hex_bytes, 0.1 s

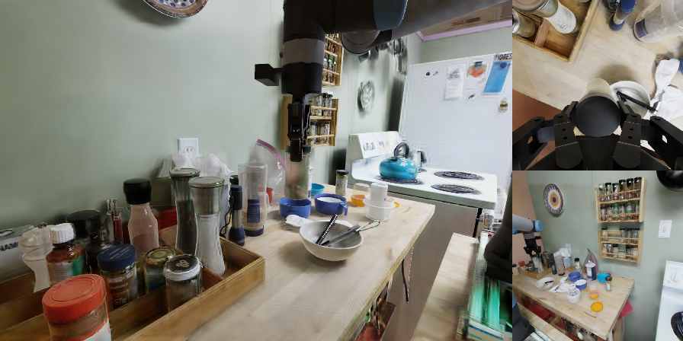R 83 55 483, 0 100 0, 29 0 96, 46. Camera 304, 0 19 98, 100 -1 0

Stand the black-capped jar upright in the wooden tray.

8846C57F77FE800781EC9
